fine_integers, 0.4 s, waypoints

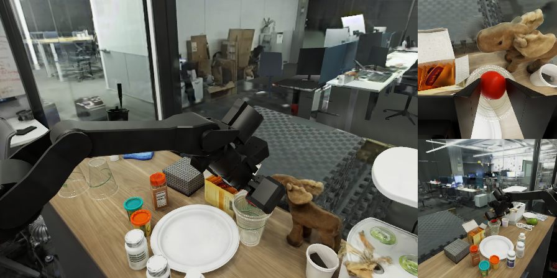R 633 -119 148, 62 -12 -78, -18 -98 0, 31. Camera 223 -361 510, 65 61 -44, 68 -73 -1
63253,-11868,14768,28911,-2668,10233,3096

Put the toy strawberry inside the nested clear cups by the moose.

63878,-11937,11158,28978,-2666,10034,2070
